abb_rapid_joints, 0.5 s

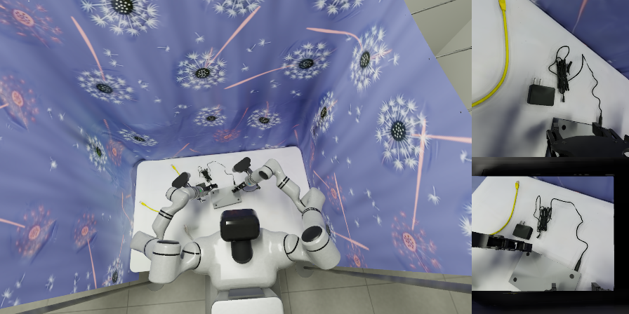R joints 43 112 -112 -76 50 77 7, 332 -17 74, 7 37 -93, 57 -78 -26, 66. L joints -13 -104 109 101 139 72 -242, 328 133 73, 28 -34 -89, 38 -82 44, 63. Camera -23 15 1324, 39 -2 -92, -8 -100 -1
T_ROB_R: MoveAbsJ [43.3,111.9,-111.9,-76.4,50.2,76.7,7.0], vmax, fine, tool0;
T_ROB_R: g_MoveTo 65.6;
T_ROB_L: MoveAbsJ [-13.0,-104.3,109.1,100.8,138.5,71.9,-241.8], vmax, fine, tool0;
T_ROB_L: g_MoveTo 63.0;

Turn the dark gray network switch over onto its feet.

T_ROB_R: MoveAbsJ [46.3,111.3,-112.1,-75.4,54.5,80.4,4.7], vmax, fine, tool0;
T_ROB_L: g_MoveTo 63.8;
